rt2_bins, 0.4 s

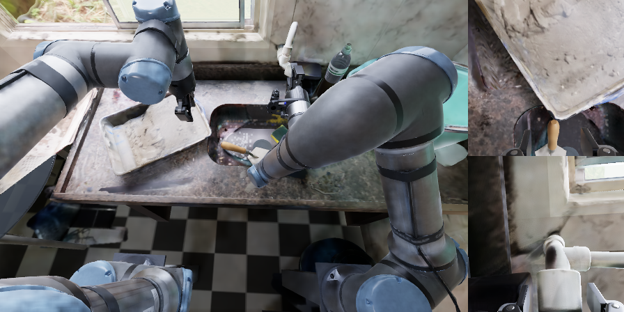R 687 -167 159, 100 3 -6, 7 -4 100, 59. L 472 161 205, 3 1 -100, 100 -2 3, 52. Camera 68 -2 743, 43 4 -90, 4 -100 -3

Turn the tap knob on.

0 100 129 132 128 128 128 81 128 128 128 128 128 128 104
